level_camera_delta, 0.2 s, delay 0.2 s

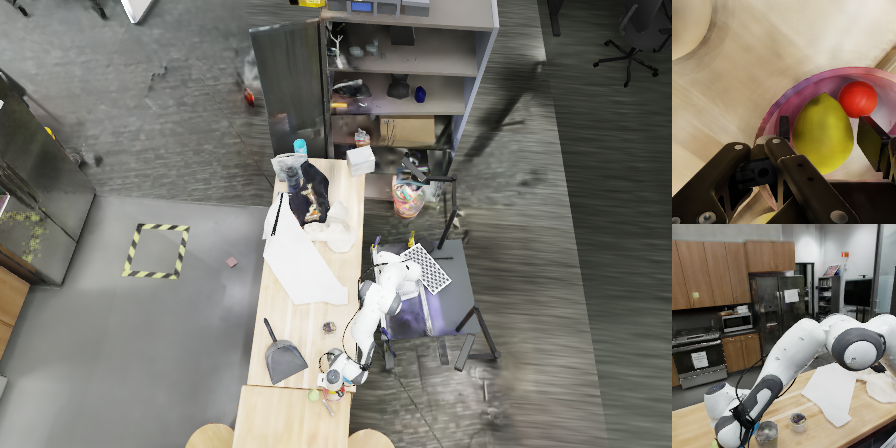R -22 2747 423, 2 100 1, 58 0 -81, 52. Camera 2787, -1 89 46, 100 1 0

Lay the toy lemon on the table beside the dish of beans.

R494506488499501503449
